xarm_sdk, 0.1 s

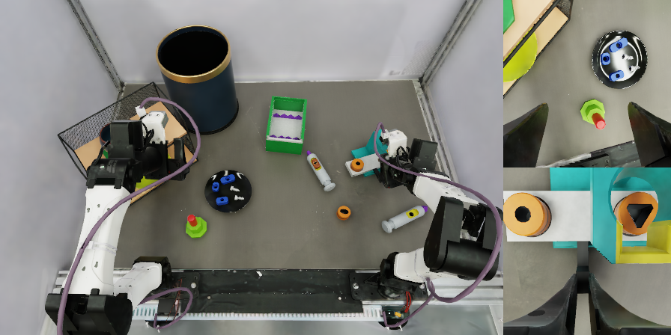R 321 -342 46, 63 19 -75, 30 -95 1, 13. L 259 266 224, 64 -23 -74, -17 -97 16, 88. Camera -157 31 965, 48 3 -87, 1 -100 -3
right.set_servo_cartesian([321.1, -341.8, 46.3, 179.2, -41.3, 17.8])
right.set_gripper_position(122)
left.set_servo_cartesian([258.9, 266.2, 223.8, 167.6, -41.1, -1.4])
left.set_gripper_position(849)

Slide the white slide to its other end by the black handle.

right.set_servo_cartesian([317.1, -326.9, 46.1, 179.3, -40.8, 18.5])
right.set_gripper_position(0)
left.set_servo_cartesian([259.0, 266.1, 223.8, 167.6, -41.1, -1.5])
left.set_gripper_position(850)
